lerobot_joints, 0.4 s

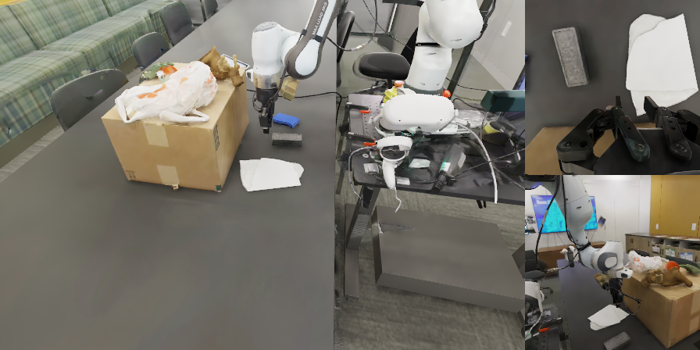R joints 7 26 8 -131 -10 156 23, 501 137 145, -2 -1 -100, 1 100 -1, 36. Camera 317 1009 718, 17 -72 -67, -97 -22 -1
{"j1.pos": 6.7, "j2.pos": 26.1, "j3.pos": 7.6, "j4.pos": -130.7, "j5.pos": -9.5, "j6.pos": 155.9, "j7.pos": 22.7, "grip.pos": 43}

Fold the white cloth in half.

{"j1.pos": 6.8, "j2.pos": 25.2, "j3.pos": 7.5, "j4.pos": -131.5, "j5.pos": -9.5, "j6.pos": 156.6, "j7.pos": 22.8, "grip.pos": 42}
